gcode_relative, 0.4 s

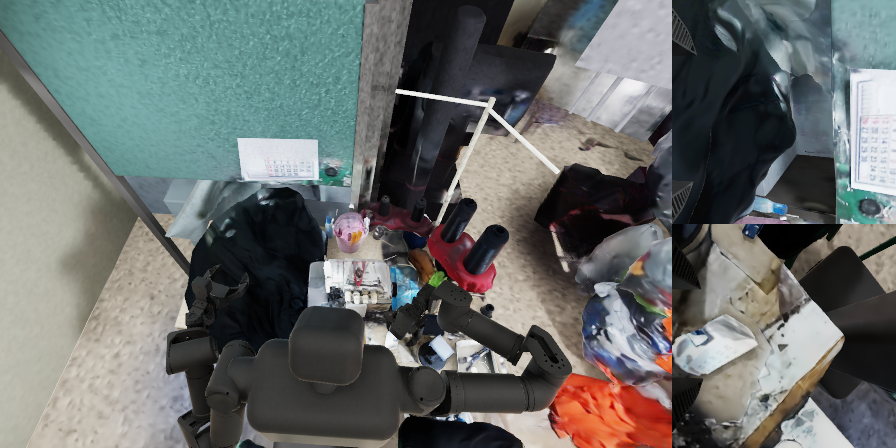R 218 -237 43, -23 18 -96, 65 76 -2, 71. L 373 343 188, 94 -24 -26, -25 -97 0, 94. Camera -129 -23 1232, 56 2 -83, 6 -100 1

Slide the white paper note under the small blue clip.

T1 G91 G1 X-5.0 Y6.7 Z-2.4 A0.7 B0.4 C8.5 S70.3
